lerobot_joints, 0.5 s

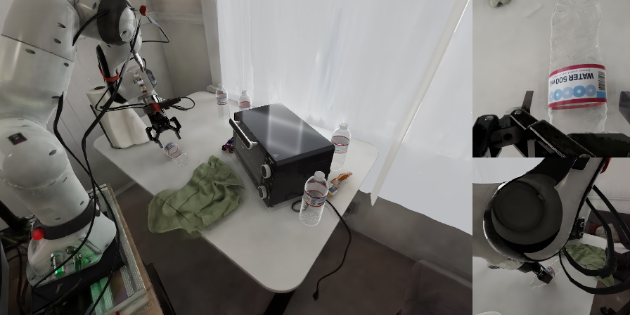R joints 18 39 33 -114 -47 112 -12, 376 310 58, 5 -54 -84, -100 -9 0, 87. Camera 154 -572 635, 42 66 -62, 81 -58 -7
{"j1.pos": 18.3, "j2.pos": 38.5, "j3.pos": 32.6, "j4.pos": -114.3, "j5.pos": -47.3, "j6.pos": 111.9, "j7.pos": -12.3, "grip.pos": 100}

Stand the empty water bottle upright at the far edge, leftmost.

{"j1.pos": 17.5, "j2.pos": 39.6, "j3.pos": 31.0, "j4.pos": -116.9, "j5.pos": -49.6, "j6.pos": 116.0, "j7.pos": -10.5, "grip.pos": 100}
